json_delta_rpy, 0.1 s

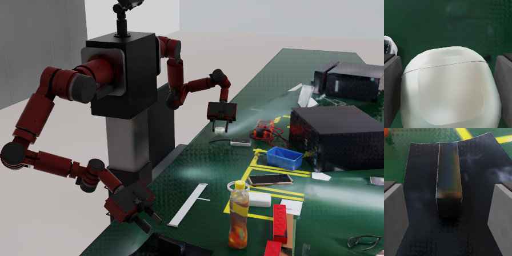R 393 -591 78, 84 -21 -50, -25 -97 -1, 48. L 330 370 60, 13 -75 -65, -98 -17 1, 55. Camera 943 -1741 866, -32 88 -34, 94 34 0

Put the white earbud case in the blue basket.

{"left": {"position": {"x": 22.6, "y": -11.9, "z": 5.4}, "rotation": {"roll": 0.0, "pitch": 0.0, "yaw": 2.6}, "grip": 0.19}}
